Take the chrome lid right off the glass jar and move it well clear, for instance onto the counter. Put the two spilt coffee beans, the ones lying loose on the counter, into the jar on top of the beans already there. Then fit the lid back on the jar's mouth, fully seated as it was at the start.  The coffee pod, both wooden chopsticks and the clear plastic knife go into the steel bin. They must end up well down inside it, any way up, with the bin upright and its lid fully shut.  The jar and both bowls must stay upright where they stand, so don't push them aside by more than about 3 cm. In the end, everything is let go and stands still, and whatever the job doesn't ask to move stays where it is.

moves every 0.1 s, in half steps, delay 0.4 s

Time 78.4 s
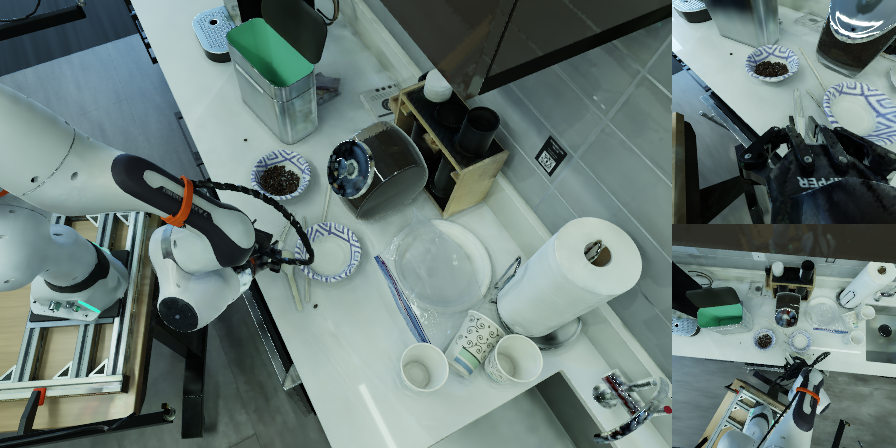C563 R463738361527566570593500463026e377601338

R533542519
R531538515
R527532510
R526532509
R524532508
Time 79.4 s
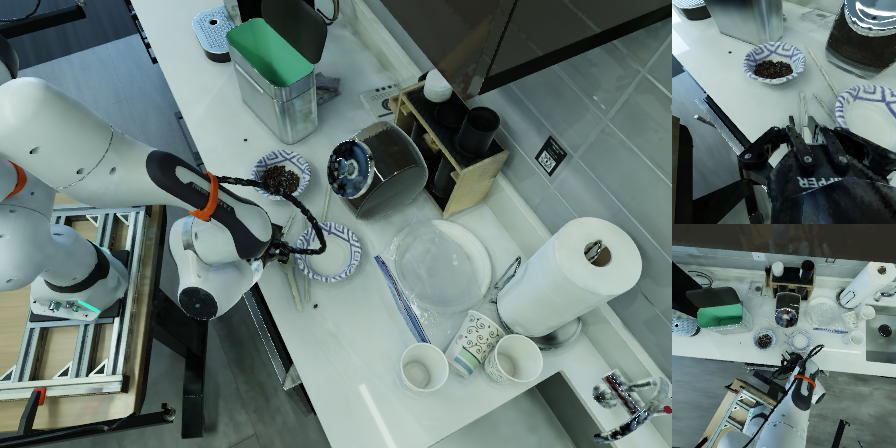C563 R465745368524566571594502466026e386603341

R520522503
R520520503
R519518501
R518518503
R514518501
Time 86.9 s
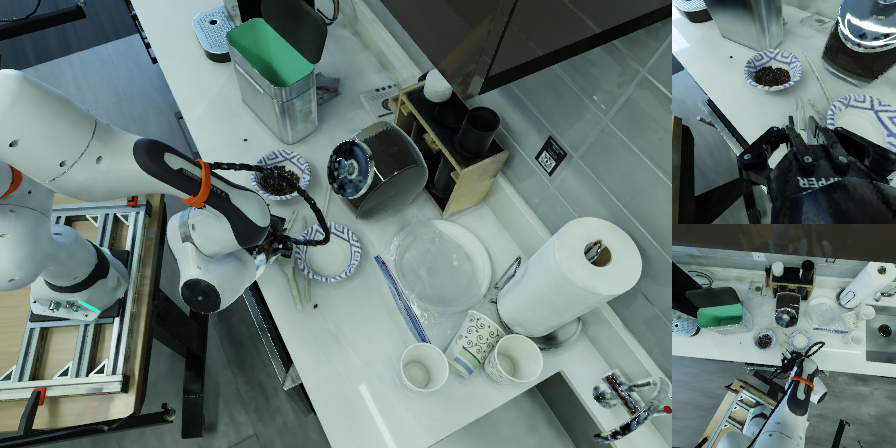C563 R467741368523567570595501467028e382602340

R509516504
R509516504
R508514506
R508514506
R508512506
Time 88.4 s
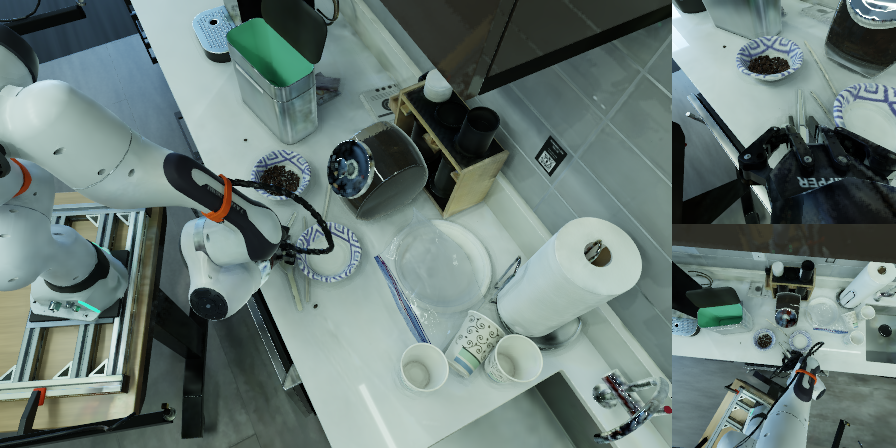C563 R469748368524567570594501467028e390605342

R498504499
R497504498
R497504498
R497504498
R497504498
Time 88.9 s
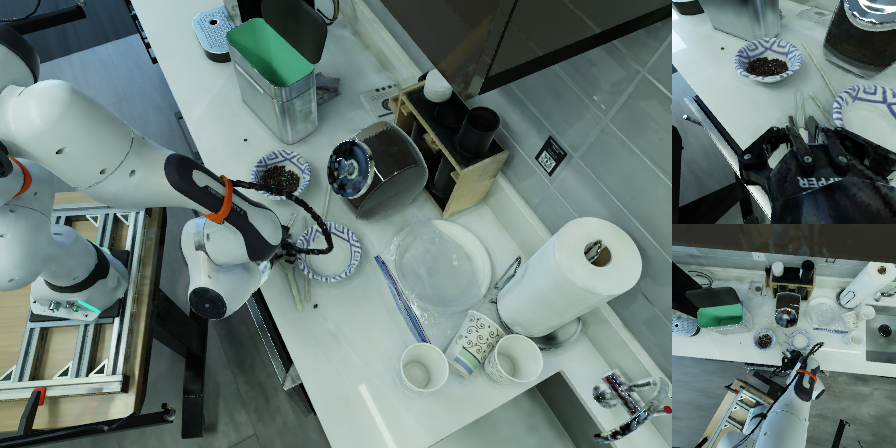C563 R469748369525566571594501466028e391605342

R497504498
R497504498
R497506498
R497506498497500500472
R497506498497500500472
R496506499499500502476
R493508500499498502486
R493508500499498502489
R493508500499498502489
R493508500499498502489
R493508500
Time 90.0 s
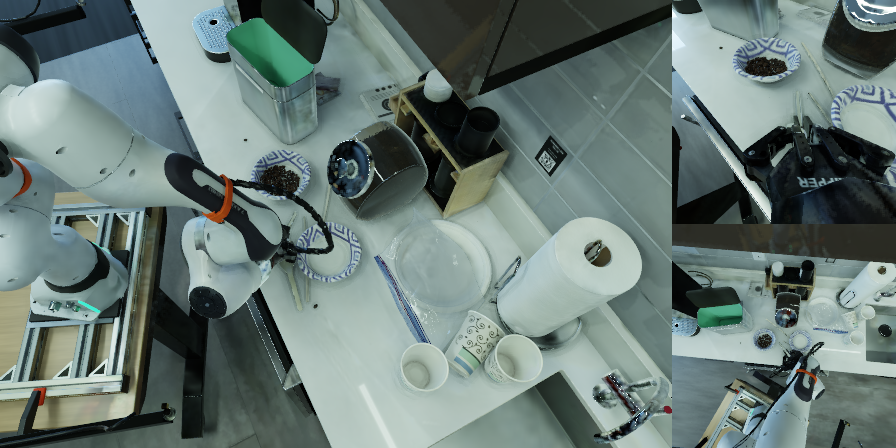C563 R470747369526566570594500466012e390605342

R493508500
R493508500
R493508500
R493508500
R493508500
R493508500
R493508500
R493508500
R493508500
R493508500
R493508500
R493508500
R493508500
R493508500
R493508500
R493508500
R493492500
R493476500
R493454500
R493434500
R493422500
R493416502
R490430503
R486448502
R484464501
R484472501
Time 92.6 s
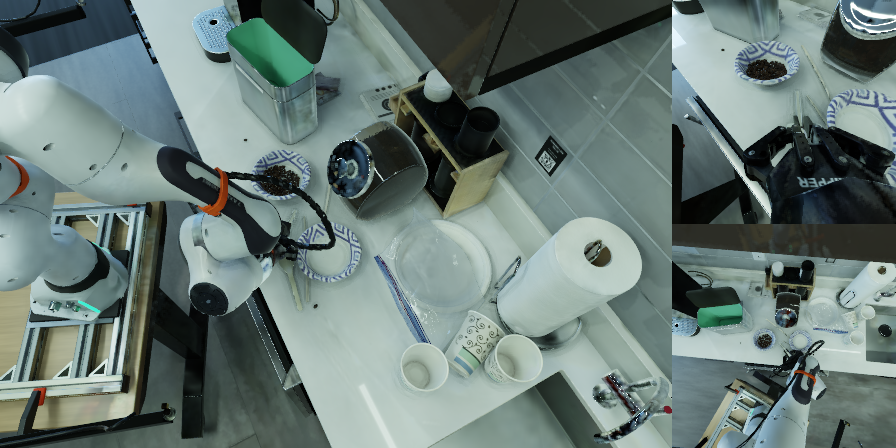C563 R470742368525567570594500467012e387604341

R487476501
R489476502
R492476501
R494480501
R496486499
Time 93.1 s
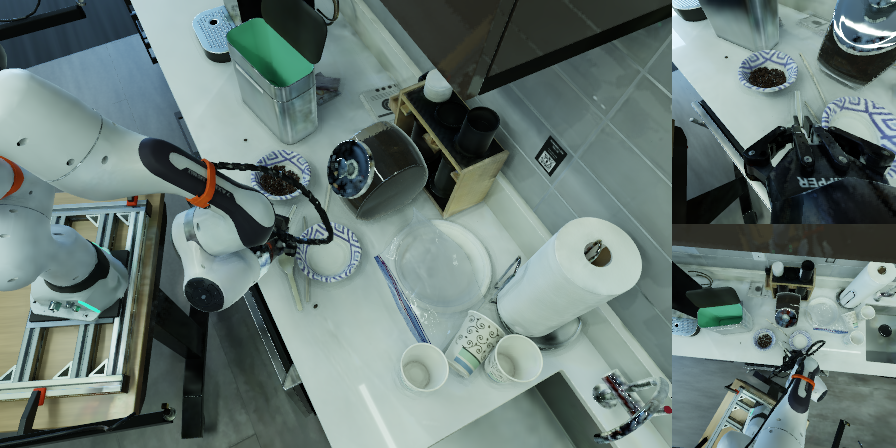C563 R470739368525567570594499467012e382602341

R498494499
hold
R500504500
R500504500
R502504501
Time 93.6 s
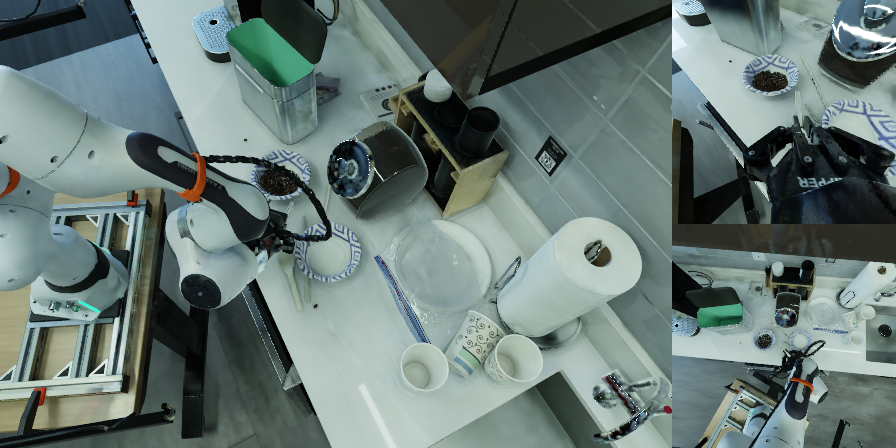C563 R469735369525567570594500466012e379601340

R503504502
R503504502
R503504502
R503504502
R503504502
R503504502
R504502501
R504500501
R504500501
hold
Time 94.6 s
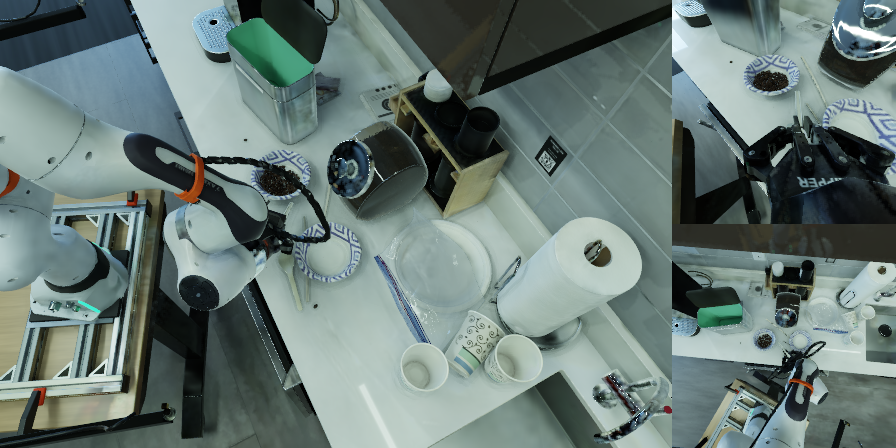C563 R468736369525567570594501466012e378601340

hold
hold
hold
hold
R501480508500494497490
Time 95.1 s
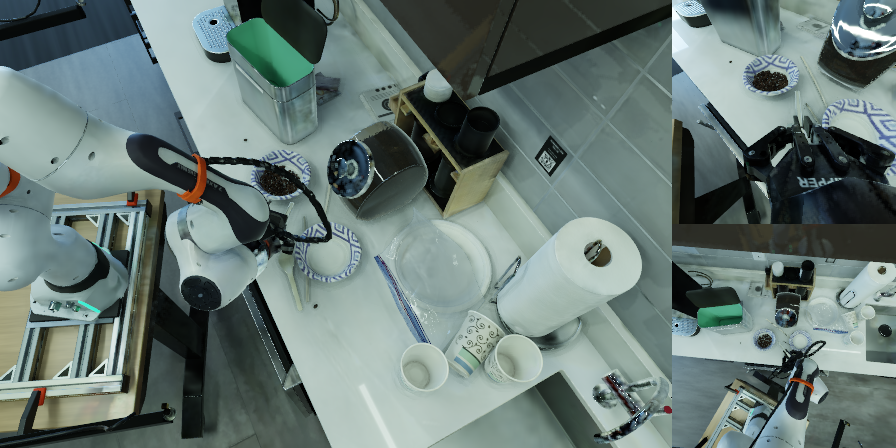C563 R469736369524567570594501467012e379601340

R501460516500486493490
R501430533499472487490
R501404546499464482490
R502390558496460475490
R499386569494458471490
R496390576494456468490
R492396579492456467490
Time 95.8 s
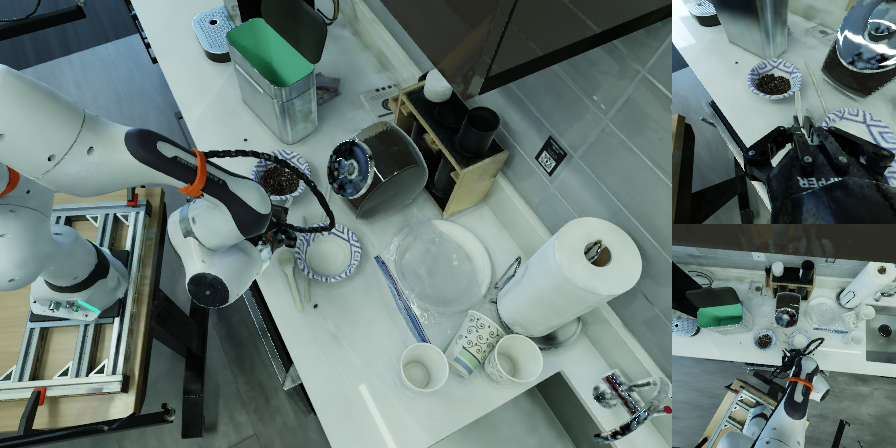C563 R469731372519566573598496478012e376601340

R493404577493456465490
R493408577492456464490
R495410575492456464490
R496412576490456463490
R498412578490456463490
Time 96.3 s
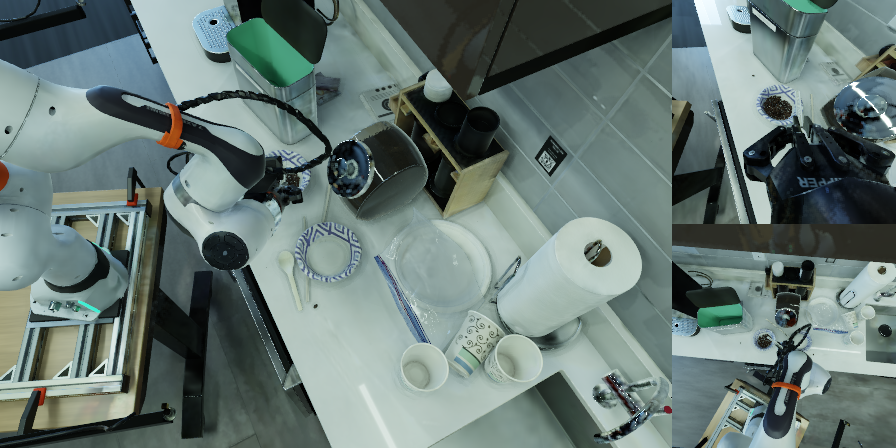C563 R470712386511565575597477506012e367599340

R498414578490456463490
R498416578490458463490
R499418579490458463490
R499426576490460466490
R500434572490462466490
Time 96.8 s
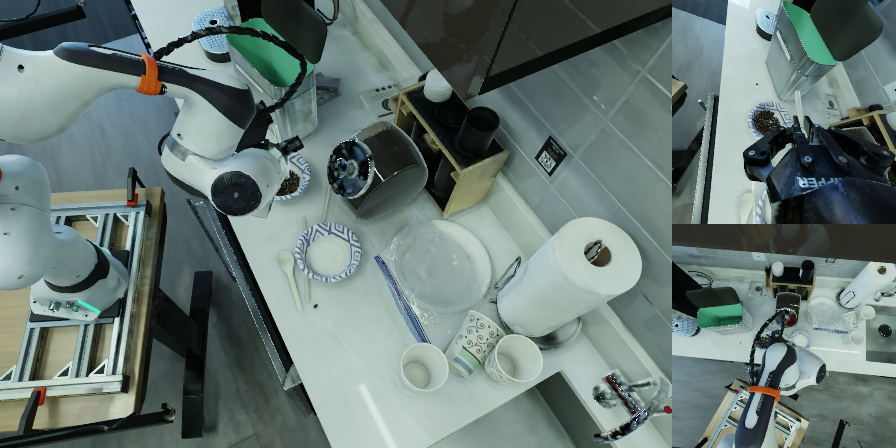C563 R471697400504567574584457534012e361599340

R502442568489466467490
R503448567489468467490
R504456570489468467490
R509460573488468466490
R513470577484470464490
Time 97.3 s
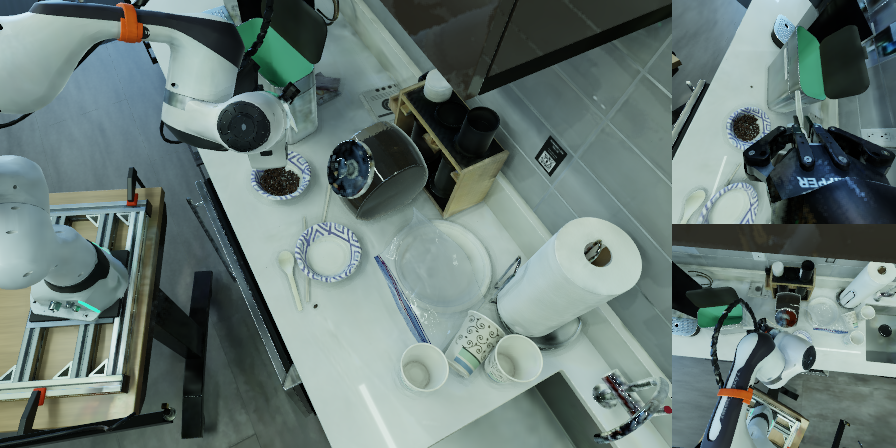C563 R471684414501571571562444555012e360599341

R519476579484470461490
R522486583481470459490
R522492585480468456490
R522500585480468456490
R519504586477468456490
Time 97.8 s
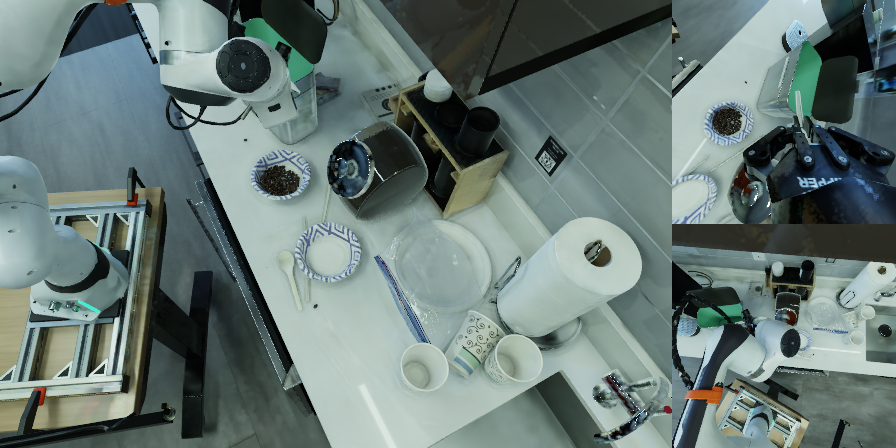C563 R470677427500575566536438570012e361599343

R515512581477468456490
R511516577476466458490
R505522571476466458490
R503524567475466460490
R498528563474464461490
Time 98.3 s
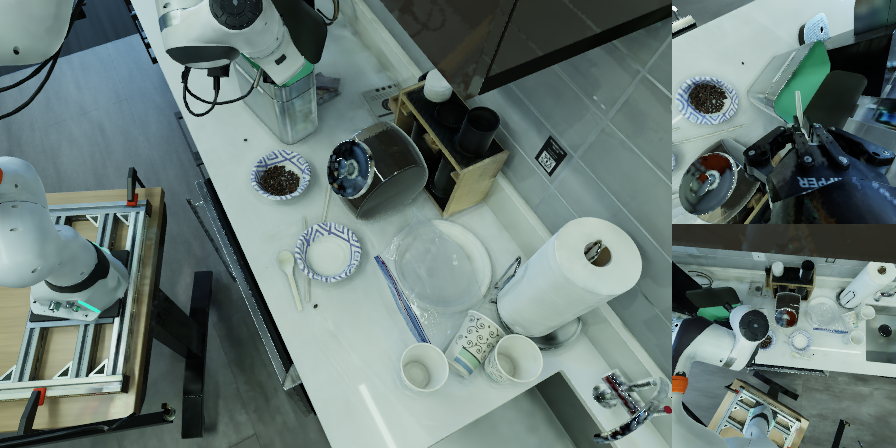C563 R471678442507583555502445584012e365599348

R494530562473464463490
R489536559472464464490
R486538559472464467490
R482546556471466472490
R479548556470468476490
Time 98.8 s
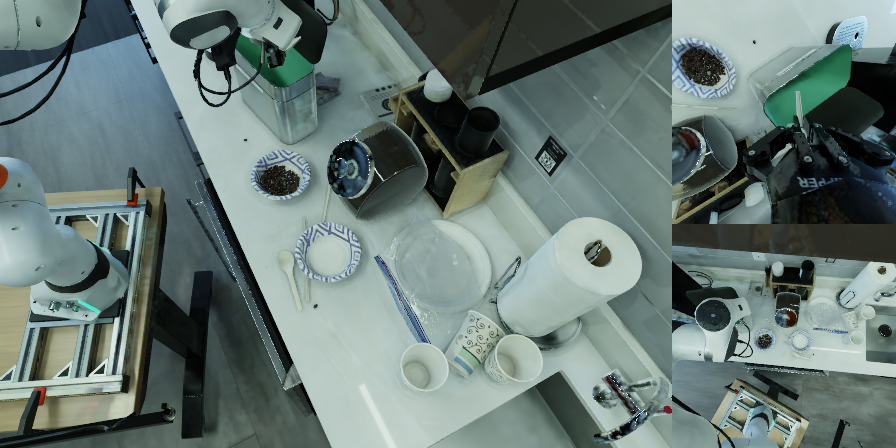C563 R469684451514590542474462589012e368600352

R479554549472472484490
R480558545474476491490
R481562533476484502490
R484564523477492511490
R489554519483498517490
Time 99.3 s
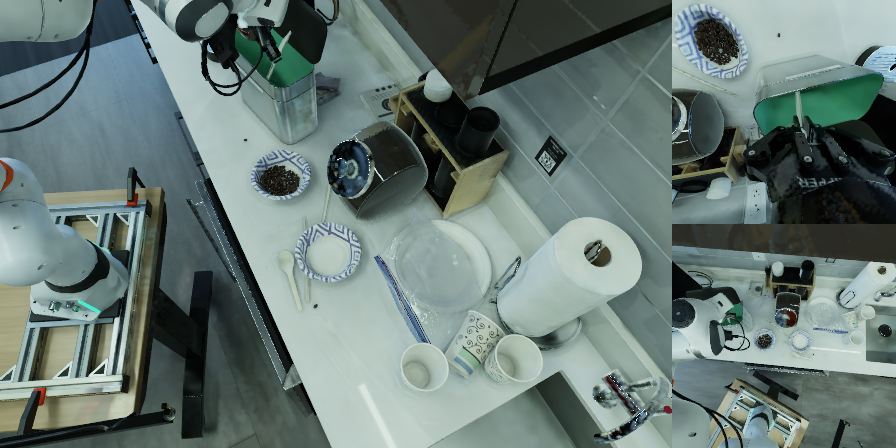C563 R464694457520595525449488585012e373601357

R493544517487504518490
R497536518491506516490
R499532519492508514490
R500530520493508512490
R502528521495510511490
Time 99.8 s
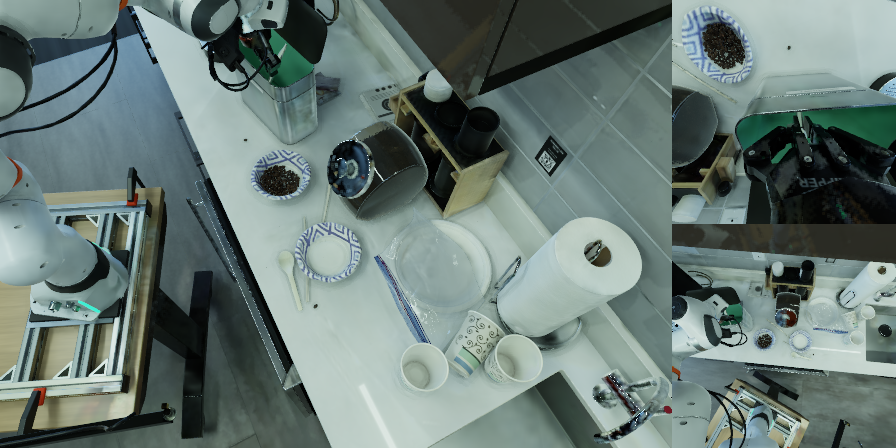C563 R461708458512598512443497582012e381605363

R502528521494512508490
R500528520494512508490
R500524520494514505490
R497520520495514504490
R499518519497516500490
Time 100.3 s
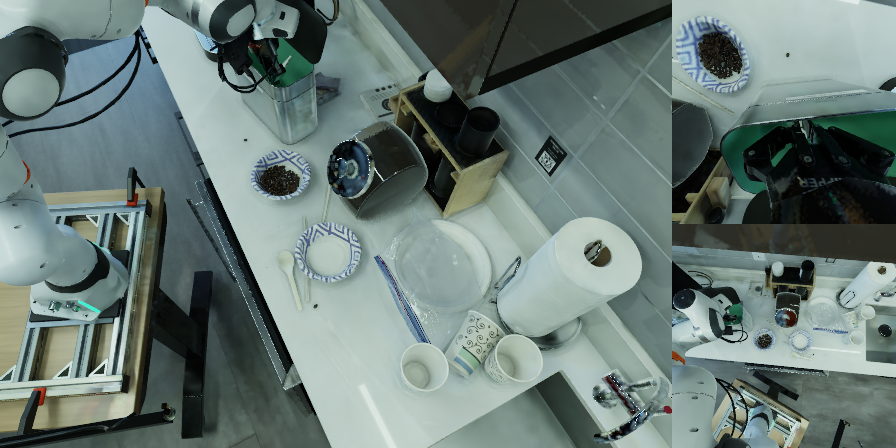C563 R462715459504600507446497584012e388608367

R497516518496516499490
R498518516497516498490
R498520516497516498490
R495528516498516499490
R494532515497514500490
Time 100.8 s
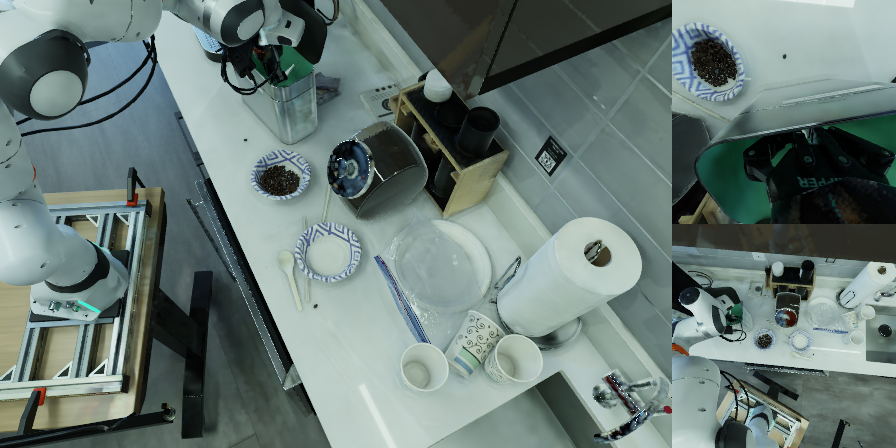C563 R462721460501600503454498589012e392611370

R491536516497512500490
R488532513499510502490
R486536512499508502490
R485542514499508502490
R485542514499508502490
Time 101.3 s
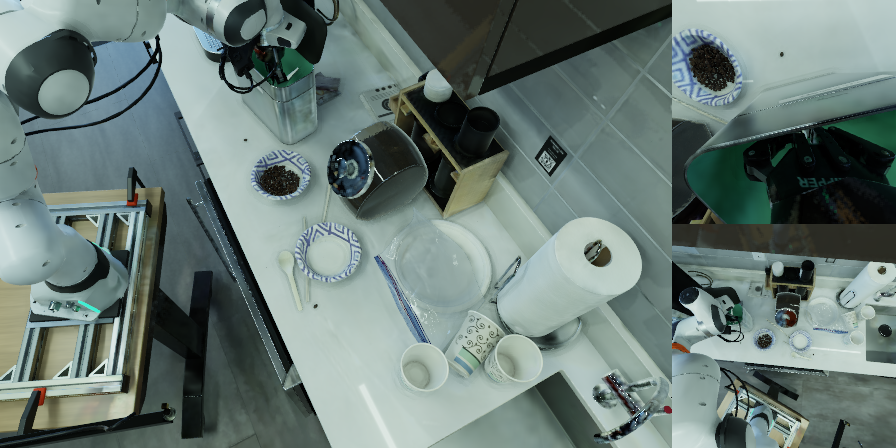C563 R463723460503600501460500591012e393612371

R485546514499508502490
R485550514499508502490
R483548513498506503490
R483548513499506504490
R483548513
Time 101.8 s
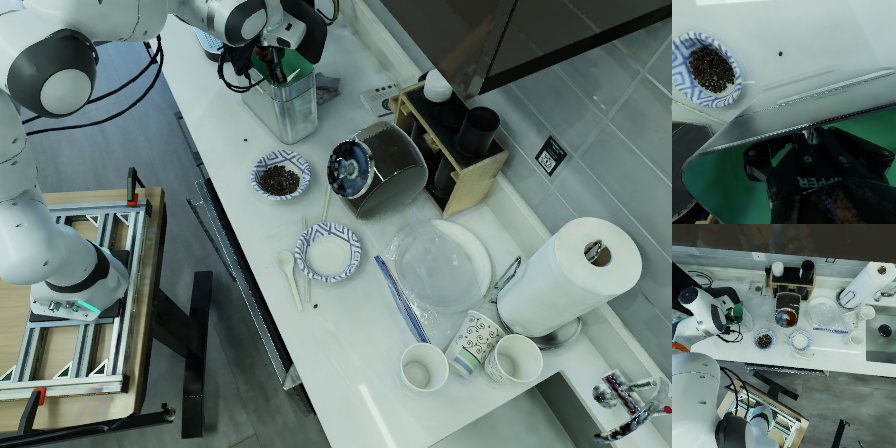C563 R463723460503600500462501593012e393612372

R483548513
R483548513499504504514
R483548513499504504510
R483548513499504504510
R488532516
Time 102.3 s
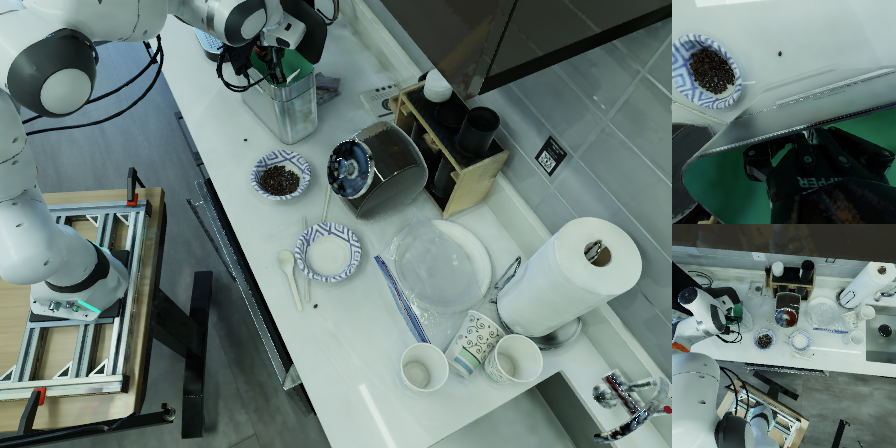C563 R463723460504600500463501593012e393613372

R497504518
R504482515505500494500
R507474510504500495500
R505476504
R501484496
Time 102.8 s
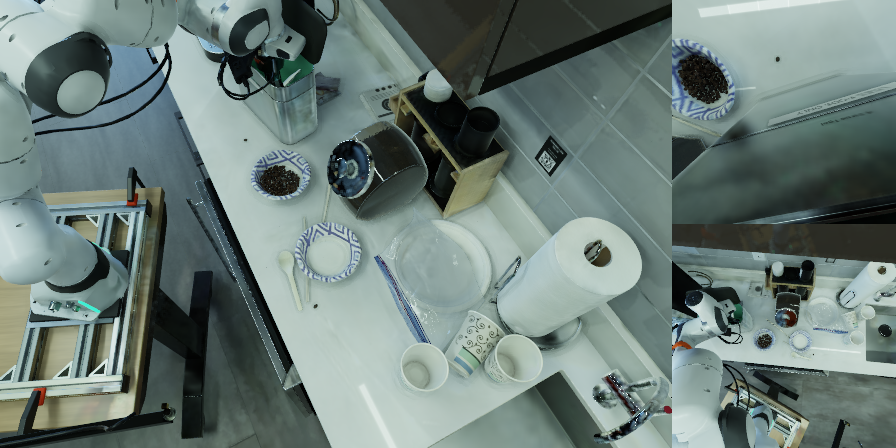C563 R460733461499600498465501594022e396615374

R498492493
R494498491
R494504491
R493504490
R494504491
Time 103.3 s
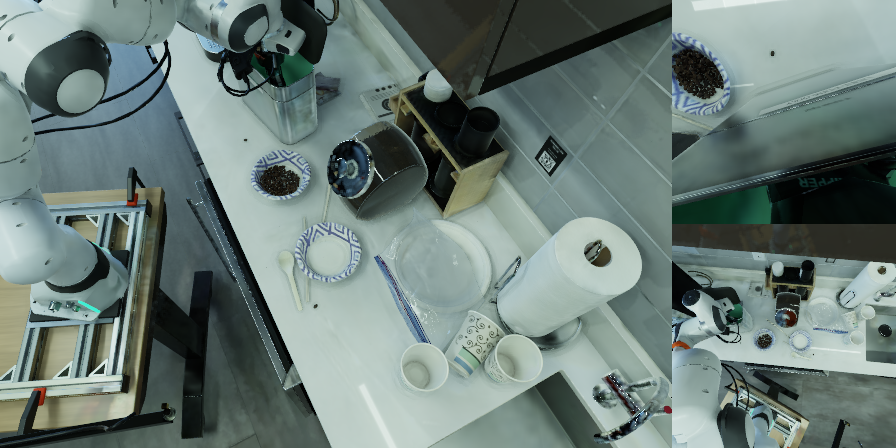C563 R462729463502600501465500594022e395615374

R496502492
R498498496
hold
hold
hold
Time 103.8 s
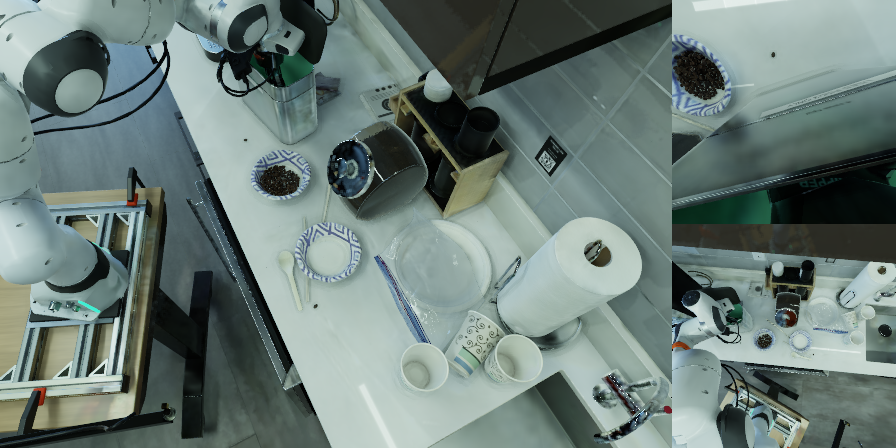C563 R461730462502600500465501594022e395615374

hold
hold
hold
hold
hold
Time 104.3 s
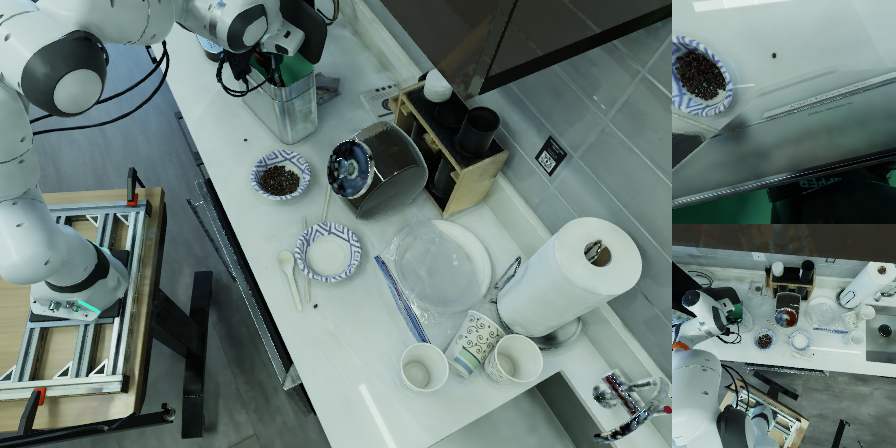C563 R461729462502600500465501594022e395614374

R502490501501494498500
R502478504501490498500
R502464504501484496500
R502454504501478496500
R502444504500476497500
R500436503500476500500
R502430504500478500500
R502428504502480501500
R503418502503478500500
R504408501503476500500
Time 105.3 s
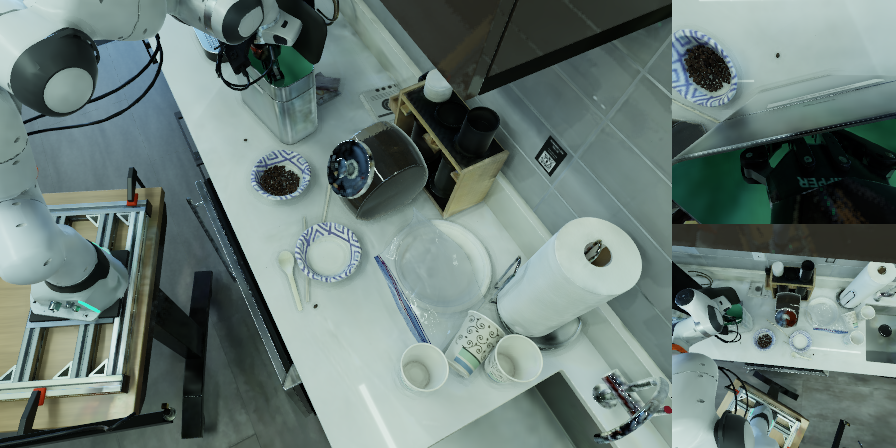C563 R461721462504600500455502590022e392612372

R513392485504472495500
R520378470504468491500
R521388454504468491500
R518404441505468494500
R509432437502470497500
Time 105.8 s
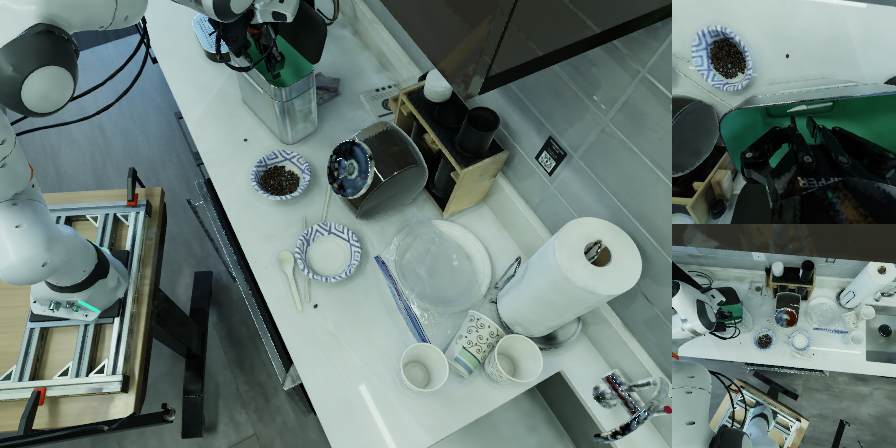C563 R462706461507600499444505583022e387608368

R504454434502472501500
R498472432500474503500
R496480430499476504500
R496490428498476506500
R496494428498476506500
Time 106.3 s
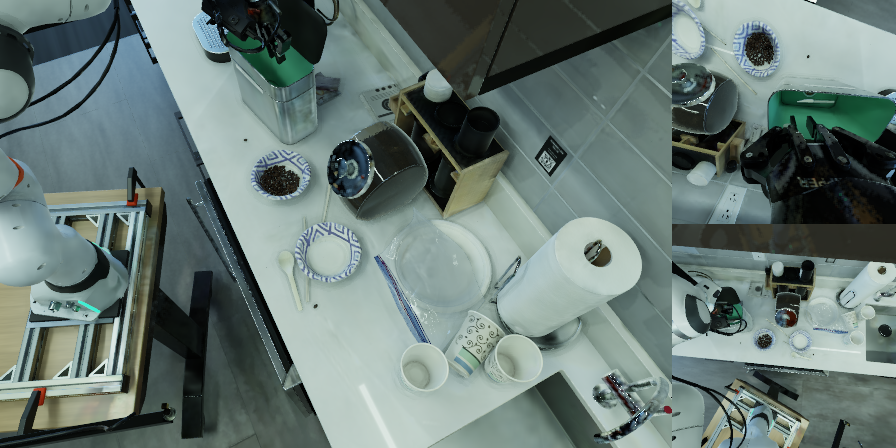C563 R467688450514599501431509572022e379604361

R496502428498474506500
R496508428497474508500
R496516430497474508500
R497522433497476508500
R497530436497476508500
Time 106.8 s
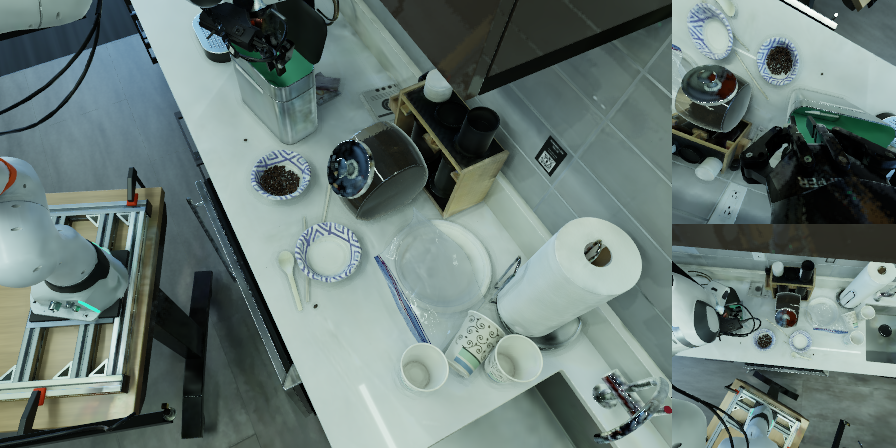C563 R468686435513599497422512561022e373601355

R498536439497476508500
R499540440498476506500
R502542442496476505500
R507544446498476503500
R511546448497476500500
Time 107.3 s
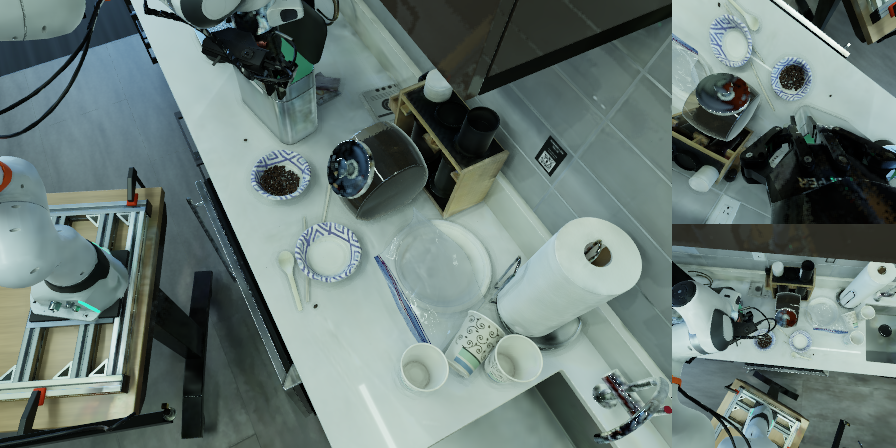C563 R468690421510599492414512549022e370600352

R515548449496474499500
R518550449497474498500
R519550450497474498500
R521552451497474498500
R521552451496476499500
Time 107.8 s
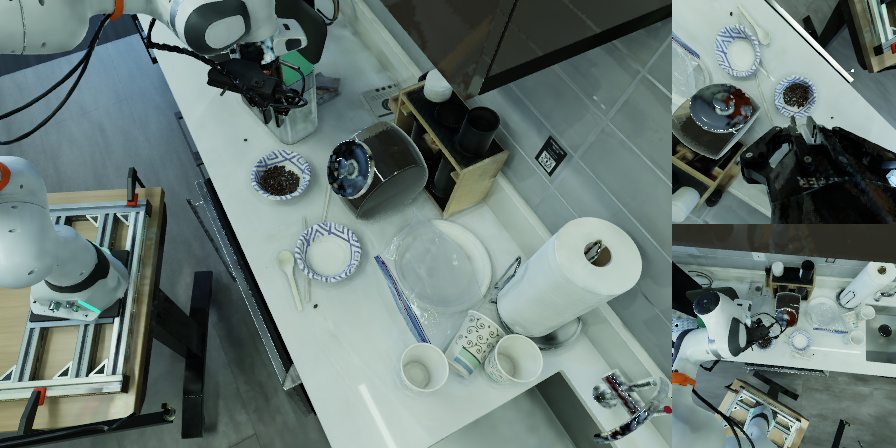C563 R467699409505599487408510537022e369600351

R523554452496476499500
R523556455496476499500
R526558457496474499500
R528562458496474499500
R529564460497476500500
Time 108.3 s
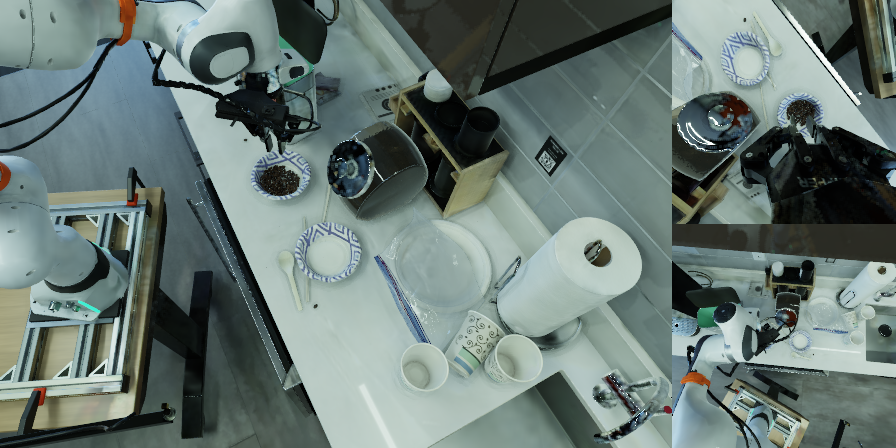C563 R468708397505598481404509525022e370600350

R530566462496476502500
R530568462496476502500
R533570465496476502500
R534570470496478502500
R532554484499482502500
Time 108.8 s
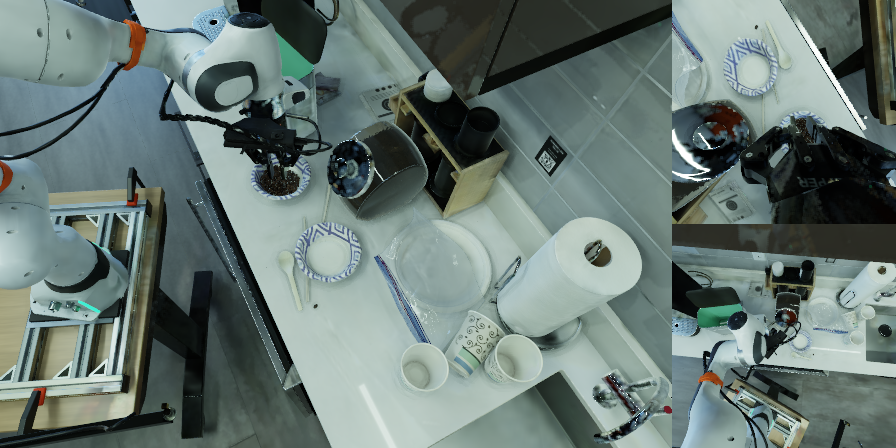C563 R469718387505597475401508512022e373600350

R533550489499484502500
R534546495502486501500
R535544496502486501500
R536540499502488501500
R534536500503490500500
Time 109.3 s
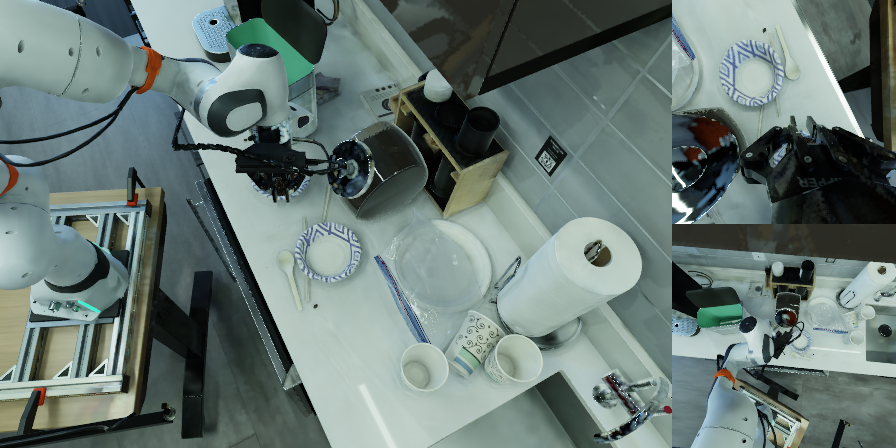C563 R470728379504595470400505501022e378602351

R535532506503490500500
R537528507503492500500
R537528507503492500500
R537528507503492500500
R537526507504492498500
